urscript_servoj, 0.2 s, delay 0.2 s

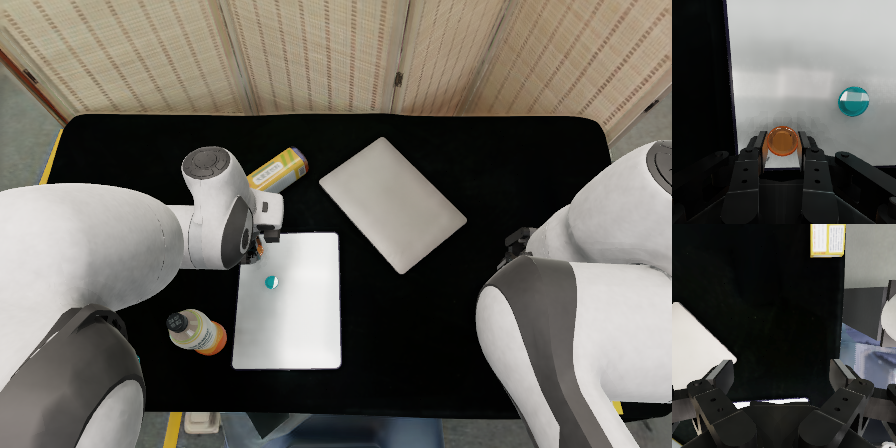R joints 0 -41 0 -155 1 113 45, 325 -247 297, -1 1 -100, -100 1 1, 85. L joints -18 19 9 -137 -9 154 42, 491 183 38, -2 -1 -100, -100 -4 3, 26. Camera 183 -19 852, 41 3 -91, 3 -100 -2
servoj([-0.0061, -0.7218, 0.0039, -2.6974, 0.0185, 1.9666, 0.7857]) # right
rq_move(0) # right
servoj([-0.3122, 0.3286, 0.1616, -2.3880, -0.1531, 2.6873, 0.7290]) # left
rq_move(176) # left

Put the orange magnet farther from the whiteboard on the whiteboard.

servoj([-0.3258, 0.3582, 0.1640, -2.3776, -0.1479, 2.7252, 0.6936]) # left
rq_move(255) # left
